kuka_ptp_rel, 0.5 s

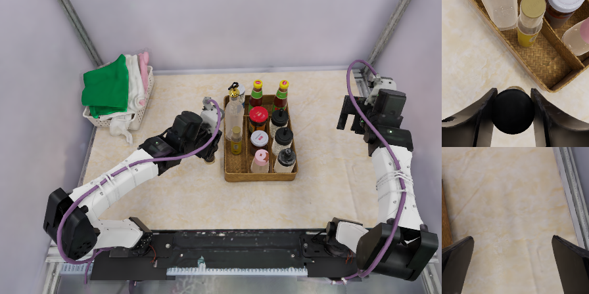R joints -13 64 61 -32 -1 -1, 328 -378 227, 79 -17 -59, -20 -98 0, 87. L joints -41 72 57 -23 -2 0, 281 78 179, 61 -48 -63, -63 -78 -1, 39. Camera -175 13 952, 50 4 -87, 1 -100 -4

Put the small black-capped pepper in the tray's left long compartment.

R: GRIP(88.3)
L: PTP_REL {A1 -5.79, A2 9.13, A3 3.45, A4 6.15, A5 2.20, A6 1.37}
L: GRIP(0.0)
